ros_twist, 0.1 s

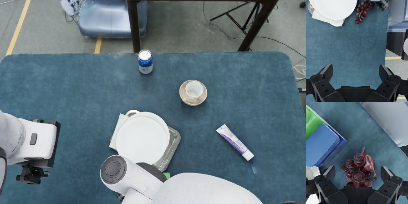R 259 34 29, -10 -12 -99, -76 66 0, 85. L 328 253 315, 0 0 -100, -100 -2 0, 85. Camera 250 -28 882, 38 2 -92, 2 -100 -1

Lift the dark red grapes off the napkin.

right_twist: {linear: {x: 0.004, y: -0.004, z: -0.013}, angular: {x: 0.00, y: 0.00, z: 0.00}}
right_gripper: {position: 0.045}
left_twist: {linear: {x: 0.000, y: 0.000, z: 0.000}, angular: {x: 0.00, y: 0.00, z: 0.00}}
left_gripper: {position: 0.085}
